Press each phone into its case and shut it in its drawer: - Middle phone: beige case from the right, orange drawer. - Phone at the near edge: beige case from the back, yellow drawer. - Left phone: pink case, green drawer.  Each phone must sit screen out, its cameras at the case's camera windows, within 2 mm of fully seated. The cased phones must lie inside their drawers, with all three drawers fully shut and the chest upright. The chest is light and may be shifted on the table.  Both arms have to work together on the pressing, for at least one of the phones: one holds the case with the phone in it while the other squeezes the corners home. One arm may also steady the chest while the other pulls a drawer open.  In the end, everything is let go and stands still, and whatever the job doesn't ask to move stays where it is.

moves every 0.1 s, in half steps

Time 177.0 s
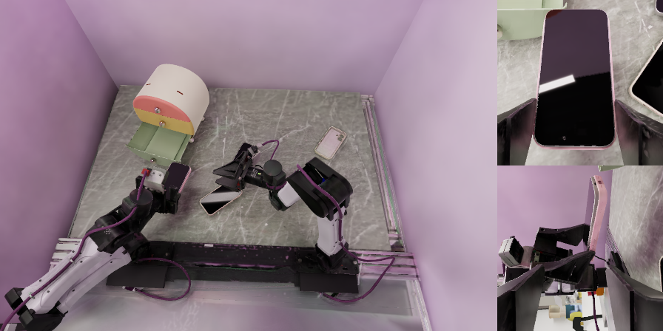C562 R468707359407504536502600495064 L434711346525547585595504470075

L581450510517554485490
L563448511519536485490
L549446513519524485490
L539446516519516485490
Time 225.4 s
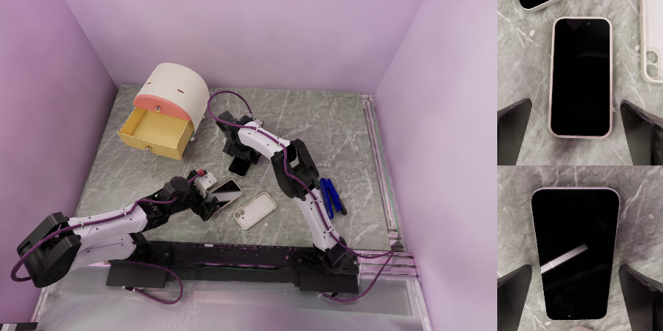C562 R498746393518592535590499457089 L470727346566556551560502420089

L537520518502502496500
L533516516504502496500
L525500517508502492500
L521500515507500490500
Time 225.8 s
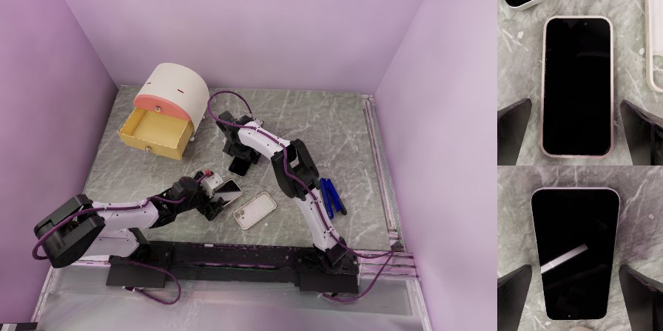C562 R498746393518592535590499457089 L474733348565558549560501420089

L512510507506500494500
L506520502
L500518496
L496516492
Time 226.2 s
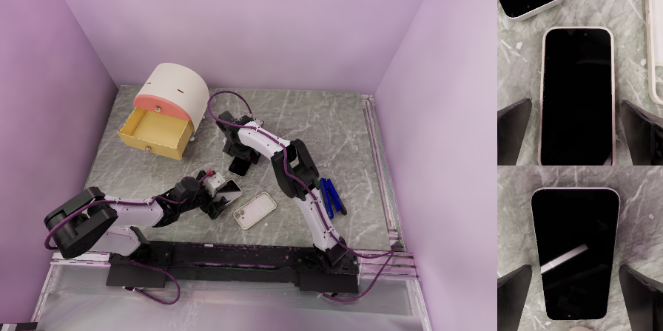C562 R498746393518592535590499457089 L476734350567555550559501420089

L491512490
L491510490
L489514489
L487516487
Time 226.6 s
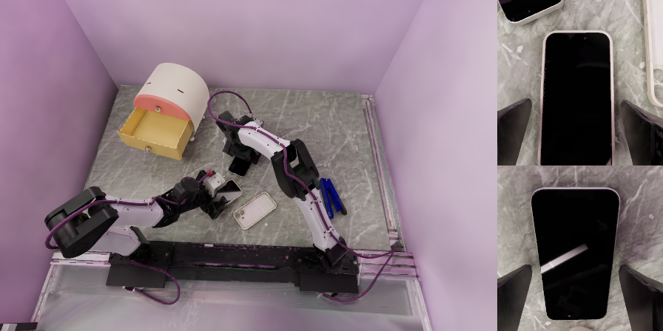C562 R498746393518592535590499457089 L477734350568553551559502420089

L489516489
L494510492
L498502498
hold
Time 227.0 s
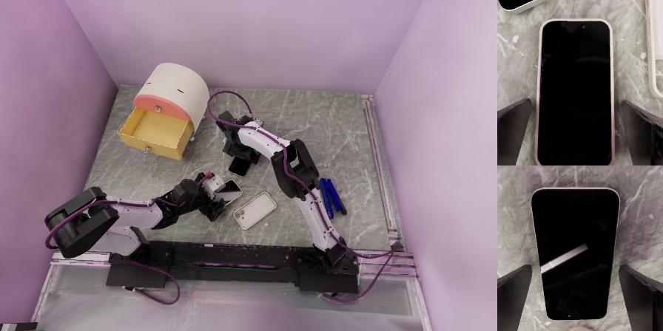C562 R498746393518592535590499457089 L476736349567555550559501419089

hold
L500500500500500500468
L500500500500500500468
L500500500500500500476
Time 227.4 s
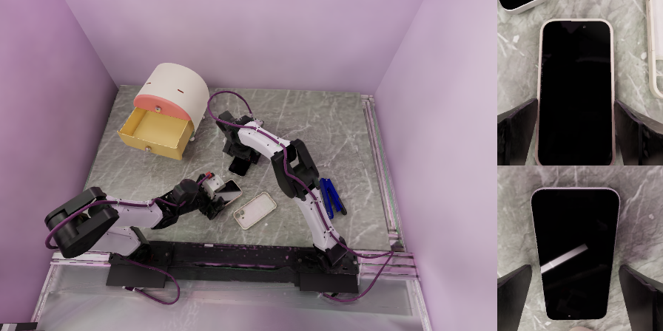C562 R498746393518592535590499457089 L475736349567555550559501420075

L500500500500500500483
L500500500500500500483
L500500500500500500483
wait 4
L496480496498500502490
L494462494496500504490
L494438496496500504490
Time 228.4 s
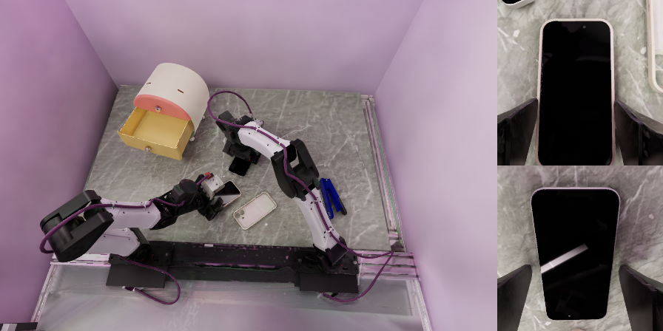C562 R498746393518592535590499457089 L474735347565557549560501420075

L500416504
L489388521500496500490
L470372530498490500490
L446352537496484502490
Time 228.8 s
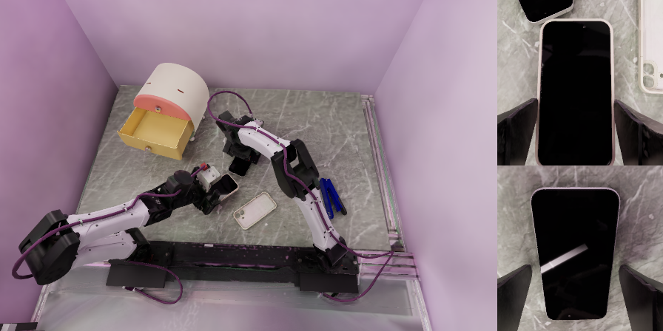C562 R498746393518592535590499457089 L471720350563557552563501422075

L432342540496482502490
L418346541494482504490
L408356539492482506490
L388380546492480506490
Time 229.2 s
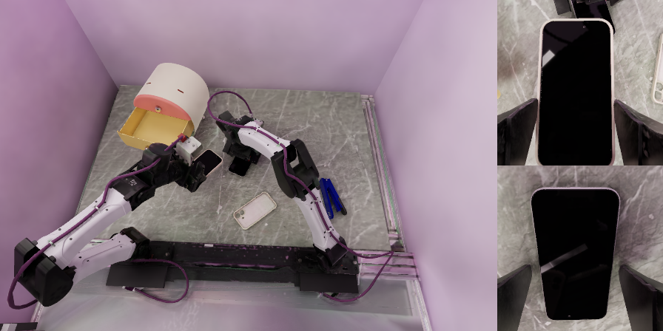C562 R498746393518592535590499457089 L458697360554557562575500434075

L379394551492478506490
L369422561492474506490
L367440567494474506490
L368452569496474504490
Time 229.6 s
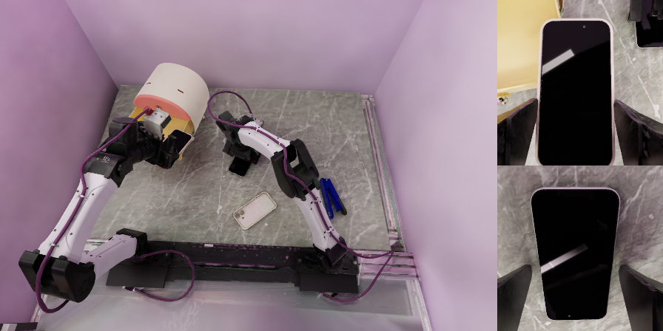C562 R498746393518592535590499457089 L437687371539561569587500451075

L366452573498472504490
L387448566502478502490
L411446561506484502490
L454454537508498502490
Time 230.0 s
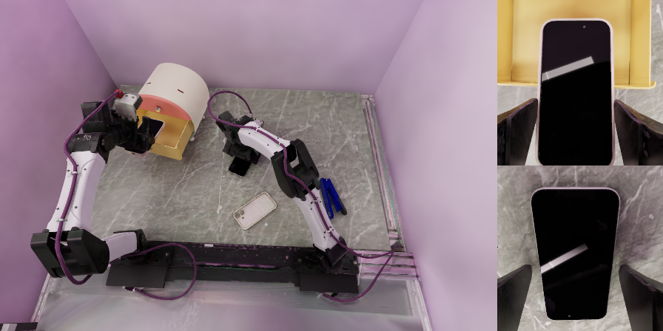C562 R498746393518592535590499457089 L414685382521566572596500472075

L485458517510506499490
L504462506510510499490
L508462504510510499490
L506462506512510499490
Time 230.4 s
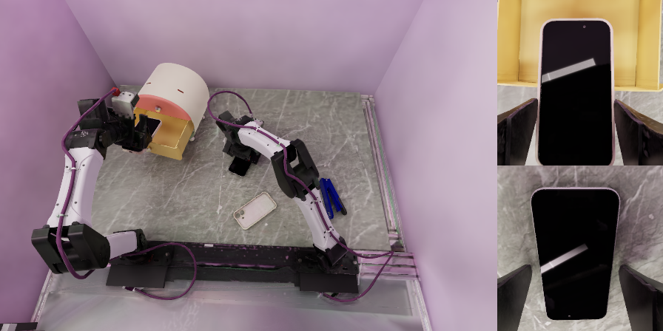C562 R498746393518592535590499457089 L412685383521567571596500472075

L506460508512510499490
L504464508512508499490
L502472506510504499490
L500488502
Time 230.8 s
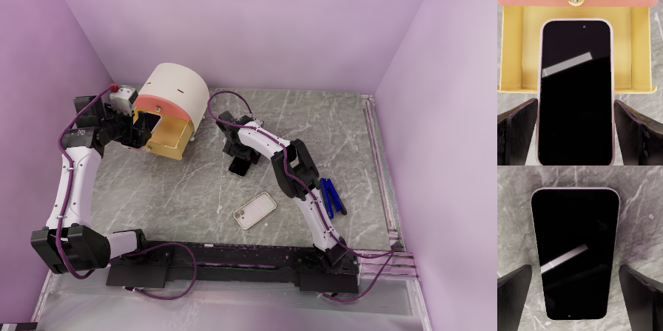C562 R498746393518592535590499457089 L413681384524564573595501469075

L500494498
L498496498
L498496498
hold
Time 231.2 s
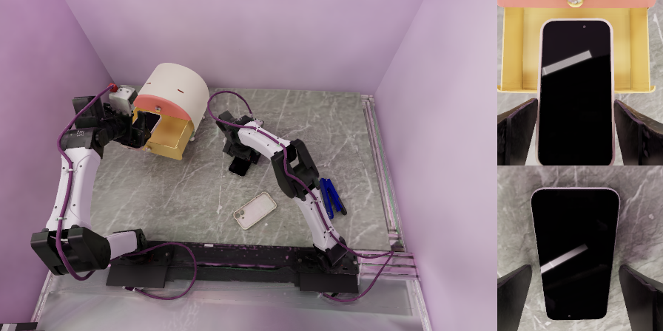C562 R498746393518592535590499457089 L413680383524563574595501468075

hold
L500504502
L500504502
L500504502
L500504502
L500504502
L500504502
L500506502
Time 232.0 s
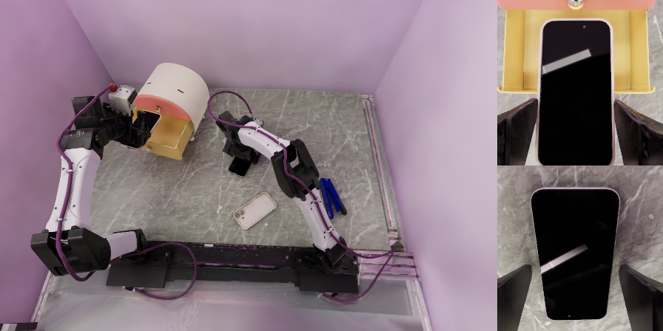C562 R498746393518592535590499457089 L413679383524562575595501468075

L500506500
L500506500
L500508498
L500508498
R500500500500500500468 L500524506484498505490
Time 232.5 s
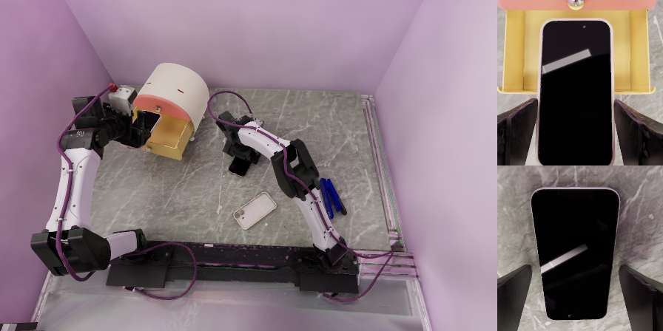C562 R498746393518592535590499457085 L413680384524562575595501468075

R500500500500500500468 L501538512470498508490
R498500500500500500476 L501548522461498512490
R498500500500500500486 L503548524455498514490
R498500500500500500486 L501540522459496514490
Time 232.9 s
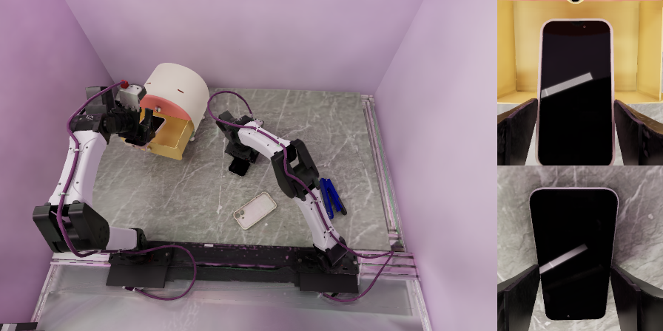C562 R498746393518592535590499457072 L414688389522575563595500468075

R498500500500500500486 L501534520461496514490
R500478498 L504528528473496512490
R502458498498498500490 L508526536480496507490
R502436498 L510522538488496505490
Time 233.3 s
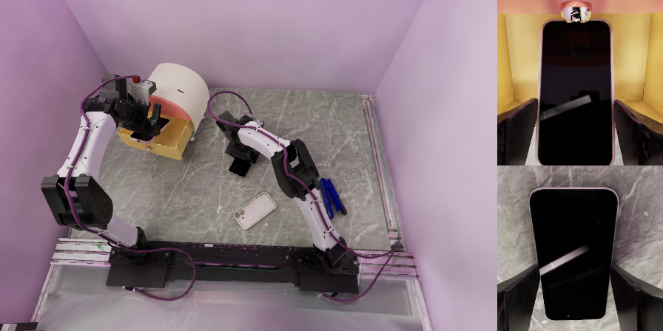C562 R499745392519592533590497457072 L416694395518582553595500467075

R496418502 L510516540490496505490
R497426478506510504490 L510512542496496502490
R503442446506518506490 L510510542
R514460395504532504490 L508510540
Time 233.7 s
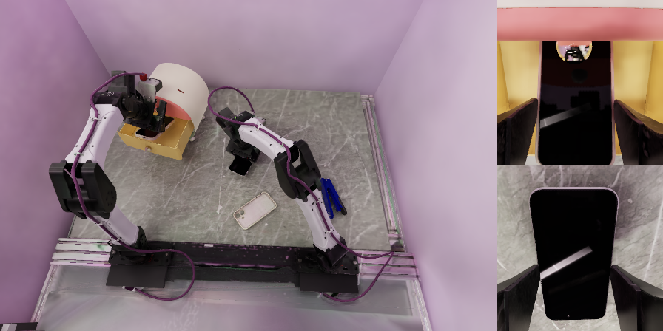C562 R501740388521593531588495453072 L418698401518584551595499468075

R517464365508540504490 L508508542504496502490
R512464353512544505490 L506500534
R512470353514548505490 L503496520502498502490
R516478359514552505490 L501490512
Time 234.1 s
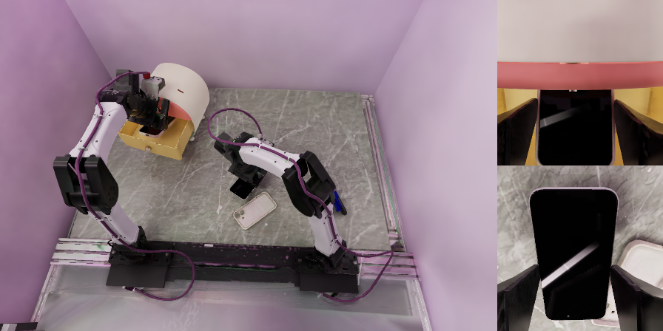C562 R504738363527593526579494439072 L419700404518583552595500468075

R522486361512556503490 L498490508
R523490373510552503490 L498498508506498500490
R524490385510546501490 L498506508512498497490
R516502423508534504490 L499516510522498495490
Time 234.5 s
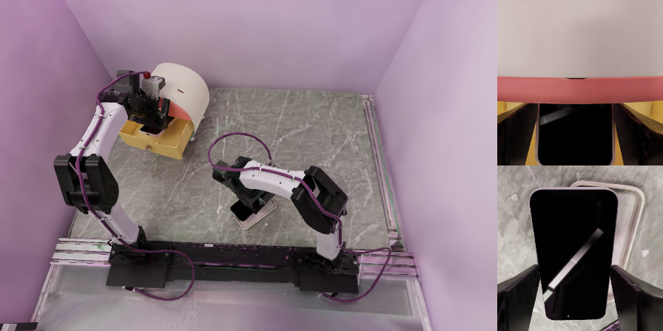C562 R508738342532592524566497425072 L419702406518582554595501468075

R509514453506524504490 L500516508530498492490
R507514478504516502490 L502510504534500490490
R503506490502510504490 L502512498531500488490
R498498494502506504490 L502504502523500489490
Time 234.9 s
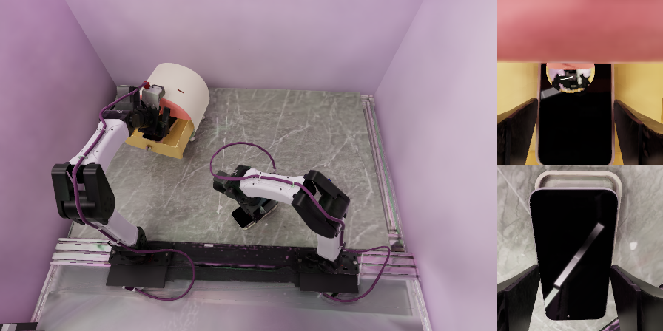C562 R510740338534591523560498420072 L419706404519574564595503469075

R500496496 L502498504514500491490
R500496494 L502494504506500494490
R500496496 L502492502
R500496494 L502494500
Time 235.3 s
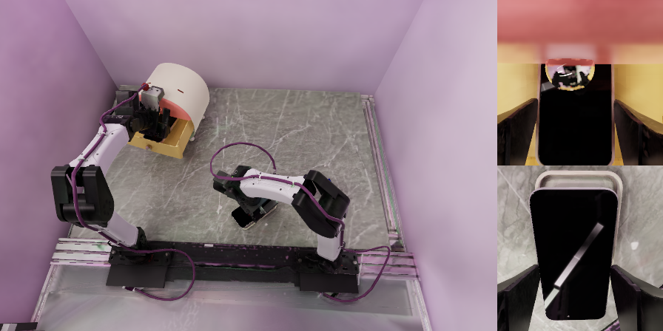C562 R509740338534591523560498420072 L419706405520571567595502469075

R500496494 L500494498
R500496494 L500494498
R500494496 L500494498
R498494496 L500494498
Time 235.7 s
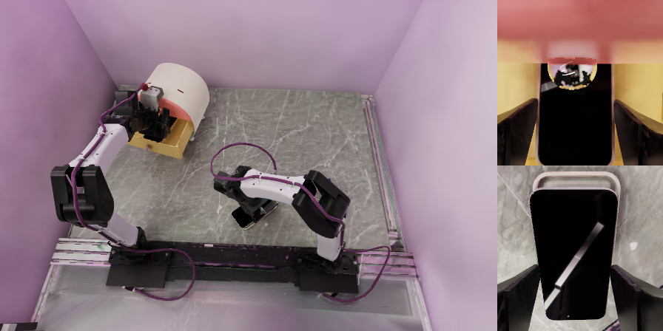C562 R510740338534591523559498419072 L419706405522571567595501469075

R498494496 L500494498
R500498496 L500494498
L500494500
L500496500
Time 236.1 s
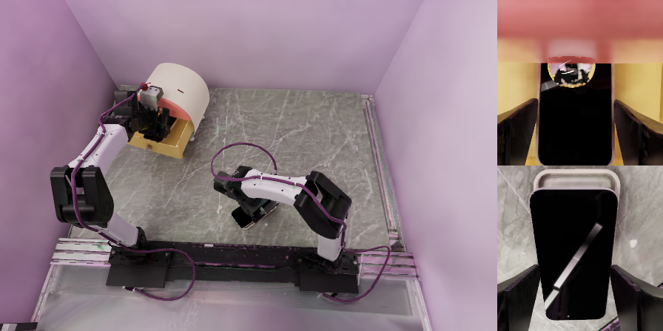C562 R509740338533591523559499419072 L419706405522570567595500469075

hold
hold
hold
R508504506 L500500500500500502516
R517508509 L500500500500500502516
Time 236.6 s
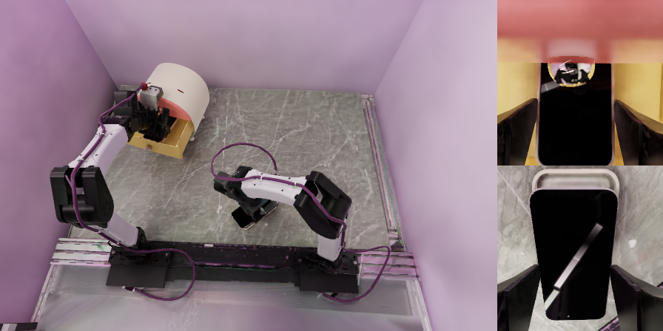C562 R510740338534591523559499419072 L419705405522570568595501469082

R517508509 L498500500500500502515
R511504509 L500506496
R503504512 L492488472494500500500
R499506512 L487464449492500500500
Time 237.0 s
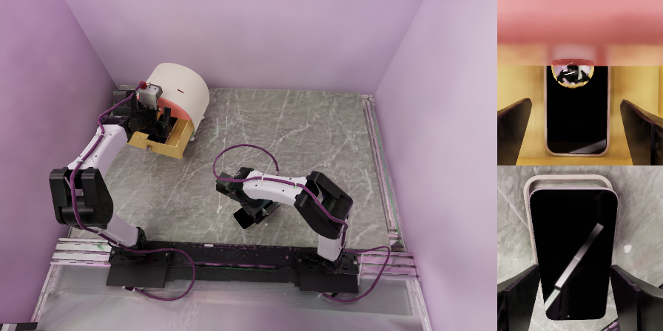C562 R511741337534591523559498419072 L419704406522569569595501469089

R501506510 L482438429492500500500
R503504510 L478420419
R503504510 L475432407508504496500
R503502510 L472452397520506493500
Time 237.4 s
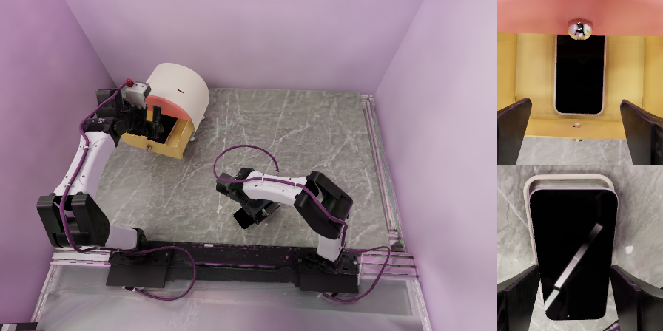C562 R511742337534591523559499419072 L416691397521566572596502471089

R503502510 L472494383530508490500
R503502510 L476522385537510488500
R502502508 L489558437542510490500
R502502506 L497582484542510492500
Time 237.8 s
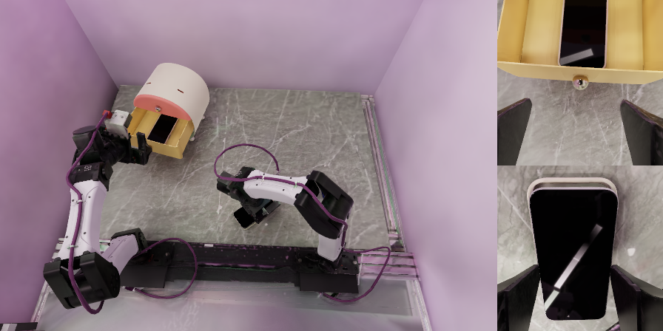C562 R511742338533592523559499419072 L410692376522548585597501474089

L514584541534510494500
L520568575528508494500
L526530607520504497500
L533508620514502497500
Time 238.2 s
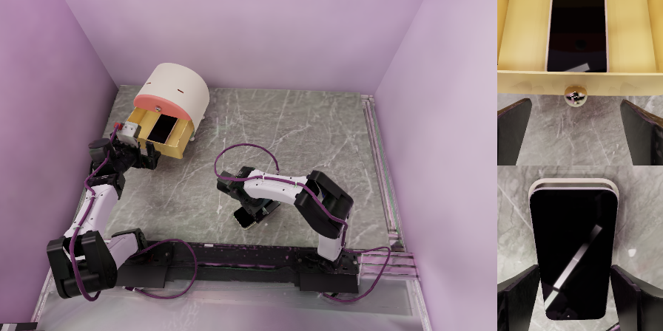C562 R511742338533592523559499420072 L413706383528542587595500469089

L531494625510498499500
L523476635512494501500
L521472625512494501500
L518472613512494501500
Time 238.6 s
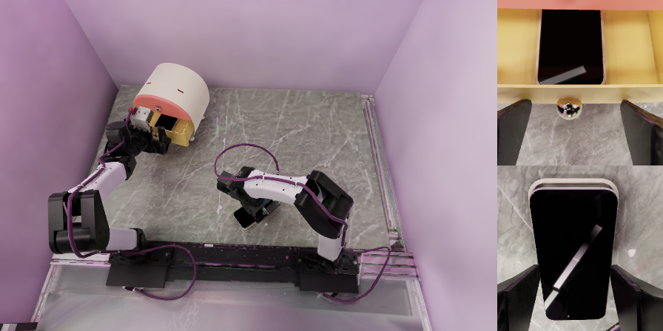C562 R511742338533592523559499420072 L419707399530542586595499468089

L511474592512494501500
L508478578510494503500
L510484570508496504500
L512488565508496504500
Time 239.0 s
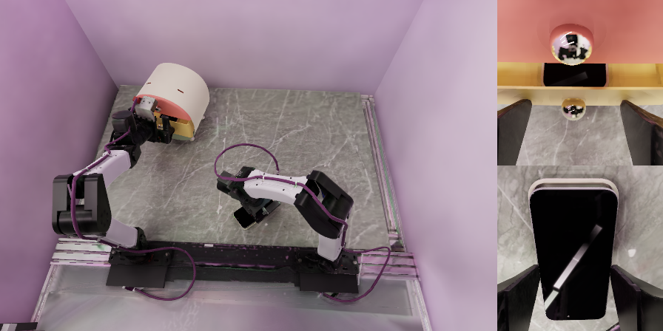C562 R511742338533592523559499420072 L421706408529540587595500469089

L507490552506496502500
L504490538506496502500
L499490526506498502500
L499492522506498502500
